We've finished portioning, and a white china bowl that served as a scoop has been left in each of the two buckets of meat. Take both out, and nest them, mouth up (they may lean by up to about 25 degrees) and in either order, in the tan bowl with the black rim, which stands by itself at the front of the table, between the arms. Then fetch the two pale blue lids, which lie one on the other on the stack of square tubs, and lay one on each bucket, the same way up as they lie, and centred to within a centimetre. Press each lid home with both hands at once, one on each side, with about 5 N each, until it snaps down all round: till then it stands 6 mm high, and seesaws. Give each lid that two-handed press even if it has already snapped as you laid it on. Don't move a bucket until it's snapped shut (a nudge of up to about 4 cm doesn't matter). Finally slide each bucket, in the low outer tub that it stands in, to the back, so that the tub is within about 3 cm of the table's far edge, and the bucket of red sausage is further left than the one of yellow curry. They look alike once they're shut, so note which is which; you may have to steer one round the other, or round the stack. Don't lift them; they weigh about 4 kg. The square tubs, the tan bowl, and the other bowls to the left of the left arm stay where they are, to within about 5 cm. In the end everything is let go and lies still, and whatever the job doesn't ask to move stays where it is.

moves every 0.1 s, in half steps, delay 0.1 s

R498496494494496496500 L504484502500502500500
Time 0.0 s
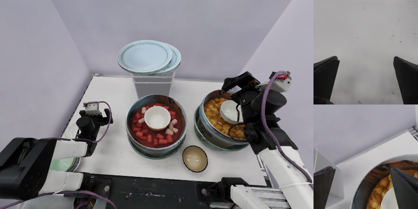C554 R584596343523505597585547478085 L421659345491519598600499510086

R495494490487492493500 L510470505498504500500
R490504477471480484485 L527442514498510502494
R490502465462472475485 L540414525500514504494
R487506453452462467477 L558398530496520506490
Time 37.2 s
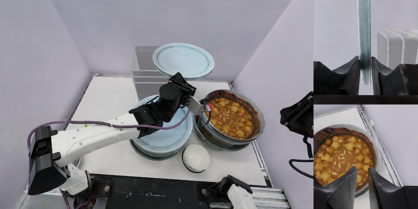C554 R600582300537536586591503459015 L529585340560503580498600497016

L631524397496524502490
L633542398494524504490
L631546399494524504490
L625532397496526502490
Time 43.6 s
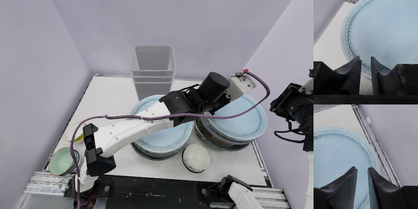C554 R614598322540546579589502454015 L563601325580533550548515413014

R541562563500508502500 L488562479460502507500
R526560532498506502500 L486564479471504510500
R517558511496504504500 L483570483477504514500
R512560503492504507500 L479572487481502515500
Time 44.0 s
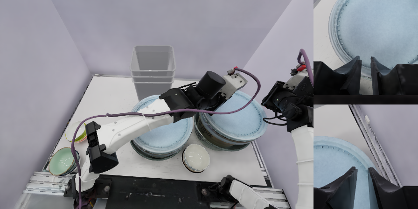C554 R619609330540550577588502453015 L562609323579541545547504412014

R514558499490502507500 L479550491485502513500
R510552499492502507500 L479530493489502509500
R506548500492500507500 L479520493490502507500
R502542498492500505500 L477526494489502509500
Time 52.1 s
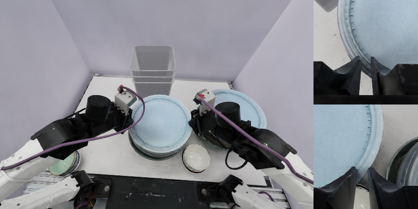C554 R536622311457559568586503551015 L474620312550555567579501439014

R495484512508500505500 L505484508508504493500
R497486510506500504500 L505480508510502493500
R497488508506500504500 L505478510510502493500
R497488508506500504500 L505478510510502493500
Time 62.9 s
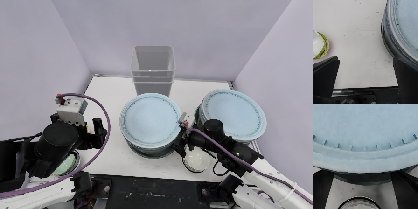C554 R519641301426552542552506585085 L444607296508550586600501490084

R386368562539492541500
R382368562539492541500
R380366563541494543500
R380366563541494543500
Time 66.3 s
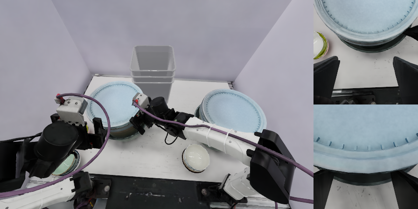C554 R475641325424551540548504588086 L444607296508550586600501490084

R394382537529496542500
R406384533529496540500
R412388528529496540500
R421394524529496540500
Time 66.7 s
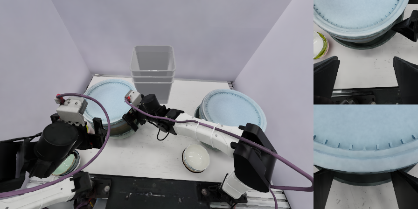C554 R468641329423550540548504588086 L444607296508550586600501490084

R427400521527496540500
R433400519527496538500
R435400517527496538500
R437400516527496538500
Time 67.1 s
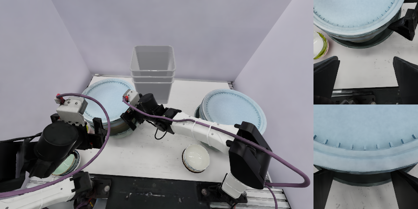C554 R466641329423549540548504588086 L444607296508550586600501490084

R439400514527496538500
R439398514527496538500
R439398514527496538500
R439400514527496538500
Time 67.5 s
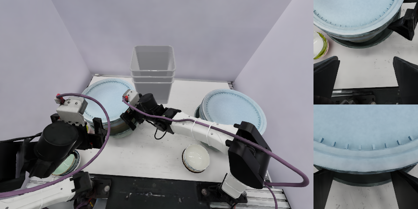C554 R466641329423549540548504588086 L444607296508550586600501490084

R439400514527496538500
R439398514527496538500
R441398514527496538500
R441400514527496538500
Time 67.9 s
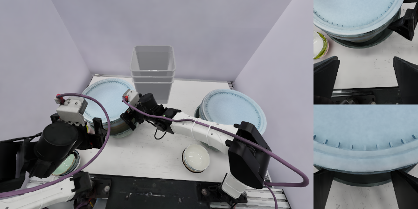C554 R466641329423549540548504588086 L444607296508550586600501490084

R441398514527496538500
R470450508513498519500
R500500500500500500500
R514490493
R525478486500502502500
R568458469498514498500
R609440454496526496500
R653438447493544492500
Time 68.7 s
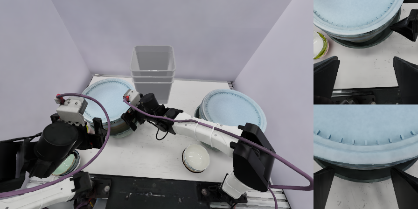C554 R472637325424550541549504587086 L444607296508550586600501490084

R673446452489558491500
R685480451485566485500 L506516506500490500500
R691514447479570479500 L513532511500482500500
R692542434478566475500 L532572528500460500500
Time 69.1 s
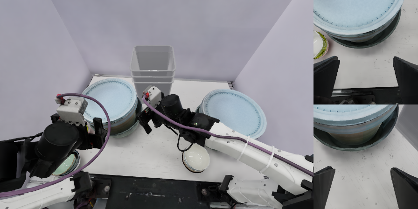C554 R495623317435550557568505573086 L444609296505550586600501493084

R691552424478562473500 L547602541502442498500
R684558411480554475500 L551608547506434496500
R680560405482548475500 L549596547511432491500
R673566400482544477500 L535564544517442487500
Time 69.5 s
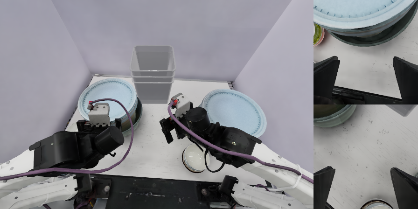C554 R521624305453558567584505554086 L452628302479555581598511519084

R671572398484542475500 L523546542519452485500
R674572406486546477500 L503526546519466485500
R676572413488550477500 L490520551517476489500
R672564436493556480500 L481510545514484495500
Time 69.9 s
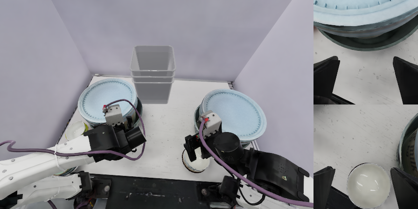C554 R543627290465561571591505541086 L455637308466554577592504538084

R665562452497560482500 L487502537512492499500
R645554474501558484500 L494494523508500501500
R625544487503554488500 L495492512506502506500
R604536501505548490500 L492492505504502506500
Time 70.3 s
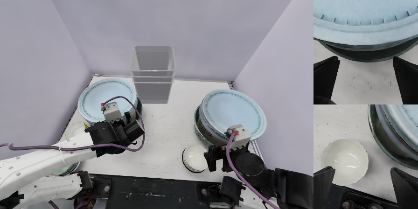C554 R562632283481561577598505520086 L455639312465553577591500541084

R591530506505544490500 L490490503504500506500
R567528505505530490500 L488492501505500508500
R539524507501514490500 L488492501505500508500
R521522511502504494500 L488492499505500508500
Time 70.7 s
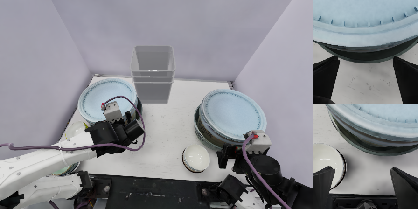C554 R576634283502558581600504495086 L455639312465552578591500541084

R513518515502500494500 L490492499
R505518518504494496500 L494494498
R499516520504490496500 L496496496
R500516524504490498500 L498498496
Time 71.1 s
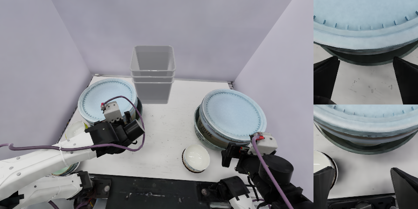C554 R580635283510558581599503486086 L454638313464550579591501542084

R504514524504492498500
R506514528504492500500
R506516530504490500500
R505518536506490500500
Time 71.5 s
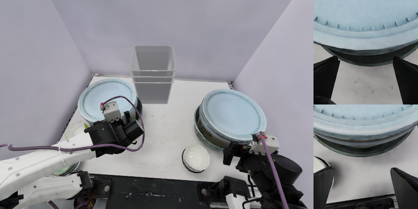C554 R584636284515557581598503480086 L454638313463549579591501542084

R507522542504490500500
R505522542502490500500
R509522541
R510520533
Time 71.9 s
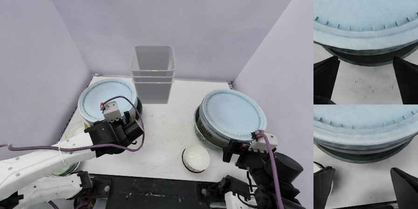C554 R584637288512555583599503483086 L454638313463549579591501542084

R508518526
R505516518
R505516514
R505518512
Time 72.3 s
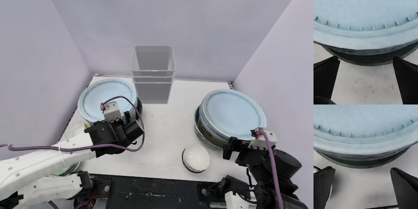C554 R585637290512554583599503484086 L454638313463549579591501542084

R505520512
R503518510
R502512506
R502502504
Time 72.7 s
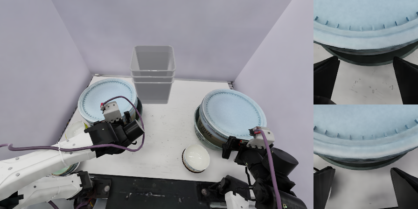C554 R585639291511556582599504485086 L454638313463549579591501541084

hold
hold
hold
hold
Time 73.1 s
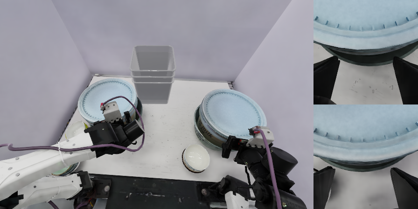C554 R585639291511555583599503485086 L454638313463549579591501541084

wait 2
R503506514 L493504515
R506508530502502500500 L488508529
R507500536506502500500 L484504533502498500500
R509486535510504499500 L486498533504498500500
R510466535518504499500 L490488531508498499500
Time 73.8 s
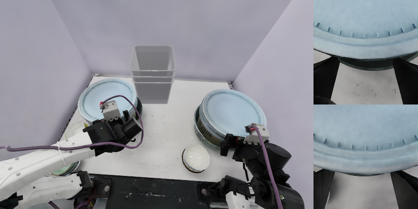C554 R585641294510557582599503486086 L452639315463550578591503541084

R509454539524502496500 L484480533514492501500
R510438551532502494500 L477472540518488501500
R510424563540500493500 L471464548522486502500
R513418567542500493500 L470464552524484502500
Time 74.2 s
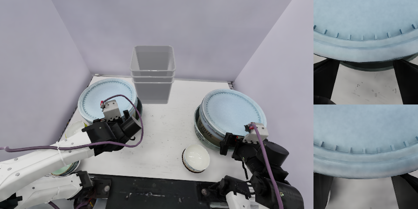C554 R585642295510559580599503485086 L451639315464551578591504540085

R515412569544500493500 L470462552526484502500
R513406575547500491500 L468458556528482502500
R514400583549498491500 L462454561530482502500
R515396595551498490500 L457452571530480500500
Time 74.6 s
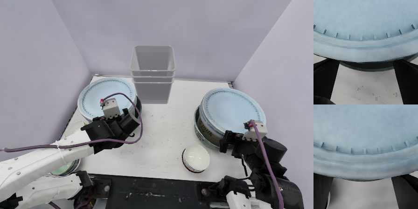C554 R585642297510559580599503485086 L450639318463550578591504541085

R515392605555498490500 L453450579532480500500
R516388611555496490500 L452448588532480498500
R516384615555496490500 L452446590534480498500
R516380619555496490500 L453444596534480496500
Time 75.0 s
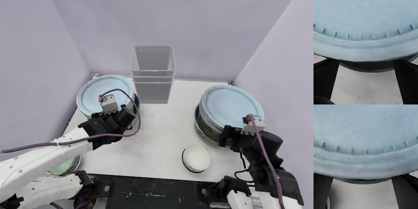C554 R587642304510558581599504485086 L446639324462549578591504542085

R515376623557496490500 L453442600534482496500
R515370629559494490500 L453438606534482494500
R515362631559494490500 L454434612536482493500
R514356635561494490500 L456430615538484493500
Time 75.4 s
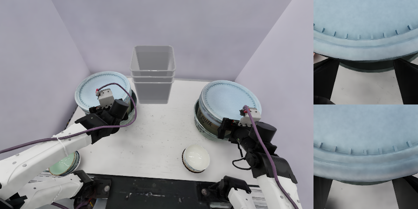C554 R588644314509558581599504486086 L441639332461548578590504543085

R514348637561494490500 L458424617538484493500
R512344640565492487500 L458418621540486493500
R512340640565492489500 L461412623541488491500
R512336642567492487500 L461406627543488491500
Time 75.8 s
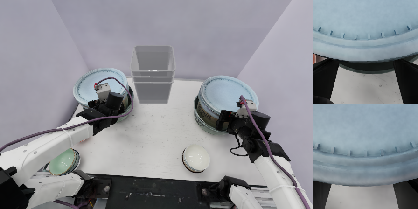C554 R590645324509559580599504487086 L437640341459548577589505545085

R510334644567492489500 L463402629545490491500
R510336644567490487500 L463398631547490491500
R510334644567490489500 L463396635549492491500
R510332644567490489500 L465394635549492491500
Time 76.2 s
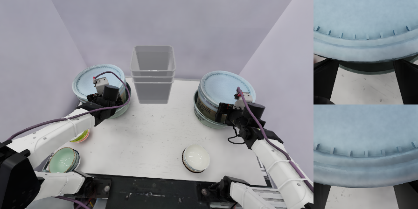C554 R591645335508559581599504487086 L432640351457548577589506546085

R510332646567490487500 L465392637551494490500
R508332646569490487500 L466390639551494490500
R508332646569490487500 L466390641554496492500
R508334646567488487500 L466388641554496492500
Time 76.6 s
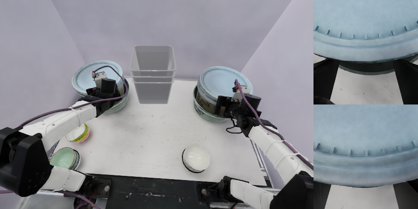C554 R593645346507557582599504489086 L428640360456547576588506547085

R508334646567488487500 L466388643556496492500
R506336642565488489500 L468388639556498492500
R506336638565488489500 L467388637556498492500
R503340626565490489500 L471390626554500492500
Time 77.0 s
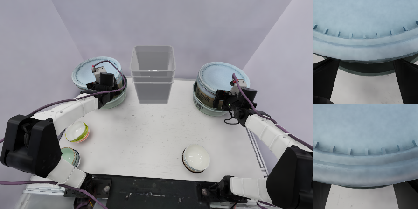C554 R594646357506555583599504490086 L425640371455545577587505548085

R502342616563490490500 L474392616554500492500
R499350600561490490500 L479398602554500492500
R498356588559490490500 L482404591552500492500
R497354578559490490500 L486404581550500493500
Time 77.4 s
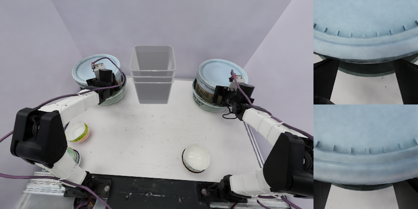C554 R595646364506552585600504491086 L423640377455544578587504549085

R497354572555492490500 L485402577548500493500
R497354568555492490500 L487402575548500493500
R497354566553492490500 L487400573548500493500
R495354567553492490500 L487400573548500493500
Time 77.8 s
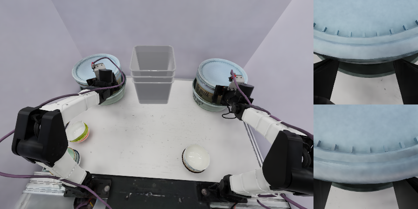C554 R595646365506551586600503491086 L423641377455543578587504549085

R497354566553492490500 L487402573548500493500
R497354566553492490500 L487400573548500493500
R497354566553492490500 L487402573548500493500
R499348568553492490500 L487402573548500493500
R501342570555492490500 L487400573548500493500
R505340576555492490500 L487400573548500493500
R512338581555490490500 L487400573548500493500
R514342583555490488500 L487402573546500493500
R516348579557490488500 L487402573548500493500
R511348573557490488500 L487400573548500493500
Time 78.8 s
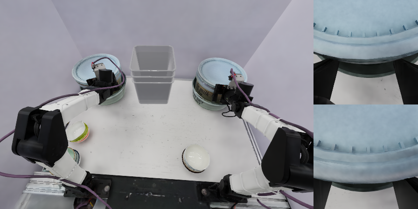C554 R596646367505551586600503492086 L423641377455543578587504549085

R509348568555492488500 L487400571548500493500
R507348566555492488500 L487402571546500493500
R506348564555492488500 L487402571546500493500
R508348564555492488500 L487402571546500493500
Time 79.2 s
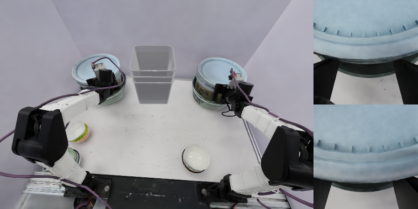C554 R596646368505551586600504492086 L423641377455543578587504549085

R508348564555492490500 L487402571546500493500
R508348564555492488500 L487402571546500493500
R508348564555492488500 L487400571548500493500
R506348564555492488500 L487396573548500493500
R508348564555492488500 L487392575548500493500
R508348564555492488500 L486390581548500493500
R508348564555492488500 L484386585548500493500
R506348564555492488500 L482386591548500493500
R506348564555492488500 L482388593548500495500
R506348564553492488500 L482392589548502495500
